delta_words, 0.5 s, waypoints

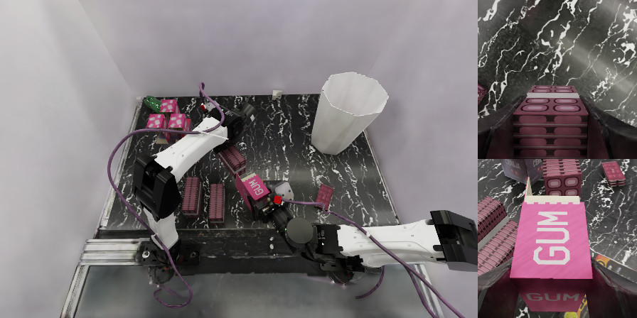R 43 639 257, -51 7 86, 86 6 51, 54. L -83 671 470, -38 75 53, 82 1 58, 48. Camera 850, -2 86 51, 100 2 0

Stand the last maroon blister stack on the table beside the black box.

R right 12 down 22 tipnear 1 cw 2 tipright 5 close 41 L right 10 down 4 away 14 tipnear 3 cw 3 tipright 2 close 44
